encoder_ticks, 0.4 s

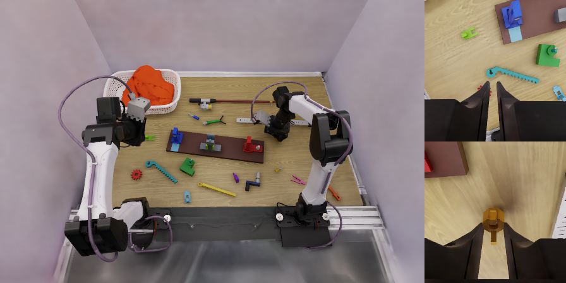R joints 8 112 79 -55 -6 -68, 349 -264 33, 0 12 -99, 97 -23 -3, 26. L joints 6 60 64 -57 18 23, 250 293 211, 59 -25 -77, -40 -92 0, 10. Camera -183 49 938, 49 -1 -87, -1 -100 1
2144,3327,2948,1419,1975,1272,26,2114,2733,2771,1403,2256,2309,10

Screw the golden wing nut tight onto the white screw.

2145,3318,2959,1416,1975,1272,0,2114,2733,2771,1403,2256,2309,10
